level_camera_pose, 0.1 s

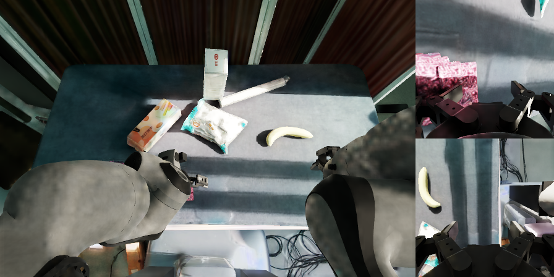R 256 536 110, 1 100 2, -5 2 -100, 85. L -52 831 174, 42 91 2, 90 -42 7, 85. Camera 850, 0 91 40, 100 1 0
R564634278501600502495502400085 L487708293542591502590458507085

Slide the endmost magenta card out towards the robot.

L491708287542591503590458507085
